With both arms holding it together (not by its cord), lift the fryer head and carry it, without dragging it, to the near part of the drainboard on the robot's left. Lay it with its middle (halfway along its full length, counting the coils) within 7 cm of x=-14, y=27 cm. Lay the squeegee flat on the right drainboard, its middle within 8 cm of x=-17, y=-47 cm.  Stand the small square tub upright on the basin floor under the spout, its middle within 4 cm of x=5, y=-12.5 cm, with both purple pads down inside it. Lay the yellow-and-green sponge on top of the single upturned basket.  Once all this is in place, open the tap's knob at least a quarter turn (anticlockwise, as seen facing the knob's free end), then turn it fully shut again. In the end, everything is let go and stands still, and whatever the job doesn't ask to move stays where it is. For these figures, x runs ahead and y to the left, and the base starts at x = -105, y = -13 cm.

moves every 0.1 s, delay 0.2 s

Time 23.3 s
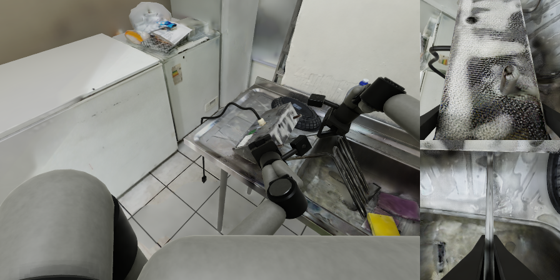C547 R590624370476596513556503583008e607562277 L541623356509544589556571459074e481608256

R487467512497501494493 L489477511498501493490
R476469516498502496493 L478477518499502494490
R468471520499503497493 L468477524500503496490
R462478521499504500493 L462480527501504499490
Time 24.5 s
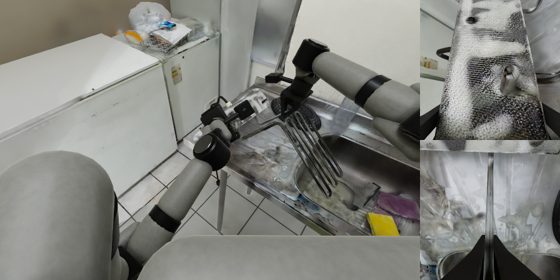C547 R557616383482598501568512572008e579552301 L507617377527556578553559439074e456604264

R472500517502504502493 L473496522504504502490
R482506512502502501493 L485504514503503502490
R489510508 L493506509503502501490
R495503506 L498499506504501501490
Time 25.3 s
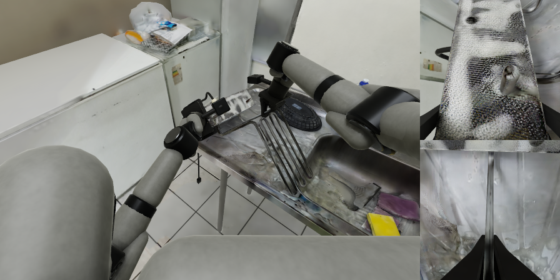C547 R546621389480598503573513568008e565553306 L496620386530556578547562437074e450601267

R499495502 L501495501
R499495502 L502495501
R499496502 L501495501
R499496502 L501495502
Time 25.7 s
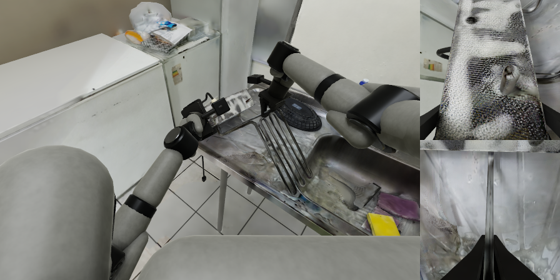C547 R546621389480598503573513568008e565553306 L496620386530556578547562437074e450602267

R500498503501501500493 L502497502
R500501504 L502499502
R499504503 L501502502
R499505502 L501505501
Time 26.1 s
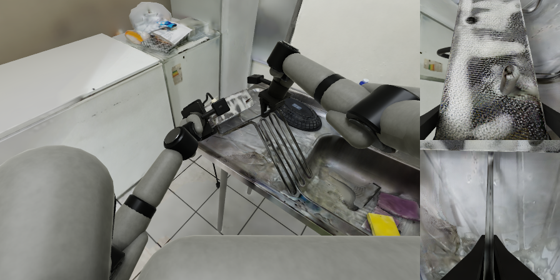C547 R546621389480598504573512567008e565553307 L496621386530555578547563438074e450601267

R500505501 L501506500
R500505500500500501526 L501505500500500500517
R500504499499500501526 L501505499500500500517
R500505497499501500520 L500504499499500500515
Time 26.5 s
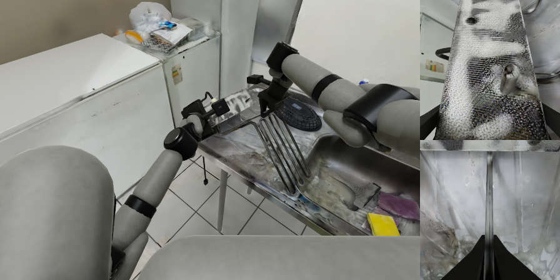C547 R546622390480598505573511568013e564553307 L496621387530554579547563439074e450602267

R501506496 L498508498
R503508495 L498508497
R503507495 L498508498
R502506496 L498506498
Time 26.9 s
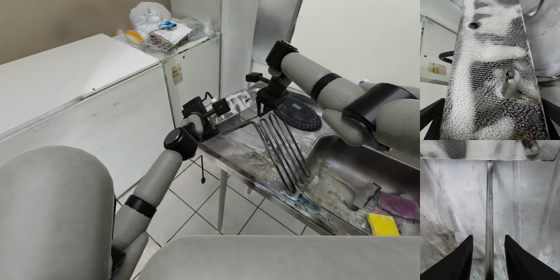C547 R545621391480598506572511568032e563553307 L496620387531552579547564440089e450602267

R502503498 L499504498
L499503499
L499502499
hold
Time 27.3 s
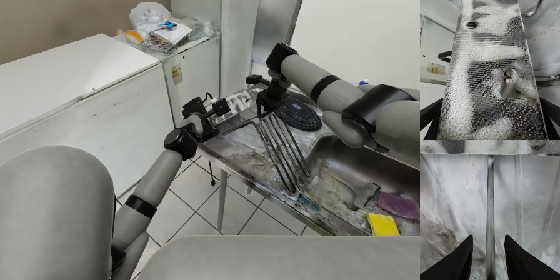C547 R545622390480598505573511568032e563553307 L496621387531553579547564439089e450602267

hold
hold
R502487499 L505491494
R504474499 L509482488
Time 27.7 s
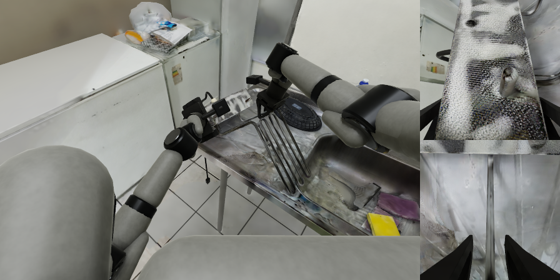C547 R545622390480598505573511568032e564553307 L496621387530553579547564439089e450602266

R511464497501501501500 L515471485
R516458496503502501500 L512470485
R532471483507506502500 L508465491
R545484472510510503500 L505459498
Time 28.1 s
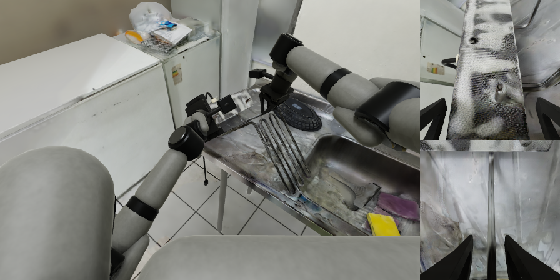C547 R548612388480598506574511566032e573554303 L501613381530554578548562438089e449601267

R560498463511514502500 L486453504500500498500
R566506458509516502500 L472453503497500495500
R559506457510514503500 L453468496493497492500
R554504458511513502500 L450481487491498489500
